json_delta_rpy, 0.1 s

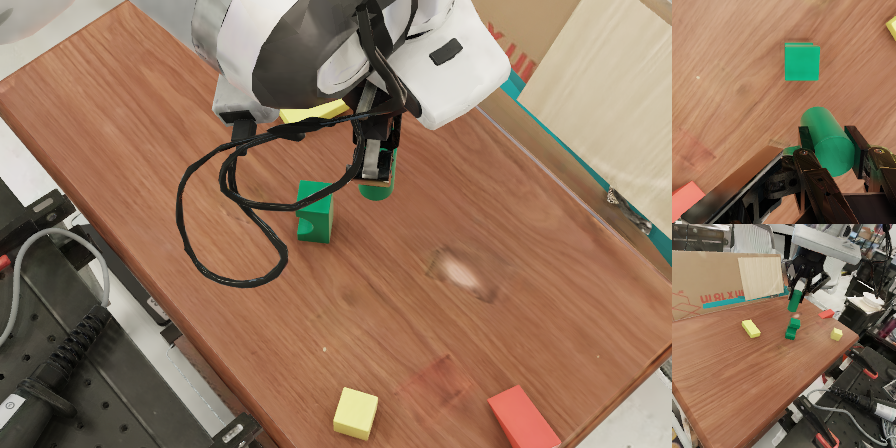R 565 -26 111, 0 -1 -100, 71 70 -1, 30. Camera 290 -321 812, 27 34 -90, 78 -62 0

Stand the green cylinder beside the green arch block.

{"arm": {"position": {"x": -1.0, "y": -1.4, "z": -8.4}, "rotation": {"roll": 0.1, "pitch": 0.2, "yaw": -0.1}, "grip": 0.00}}
